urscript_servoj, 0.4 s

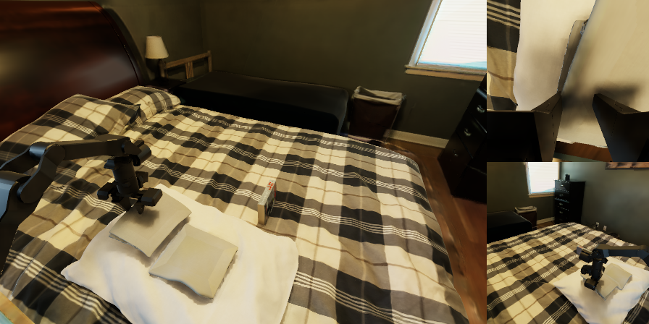R joints 13 135 111 -68 0 -6, 434 98 131, -4 0 -100, 32 -95 -1, 30. Camera 101 -466 697, 74 38 -55, 47 -89 1
servoj([0.2222, 2.3610, 1.9404, -1.1911, -0.0030, -0.1008])
rq_move(167)

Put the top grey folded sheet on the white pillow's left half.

servoj([0.3021, 2.3688, 1.9440, -1.1866, -0.0098, -0.0055])
rq_move(255)
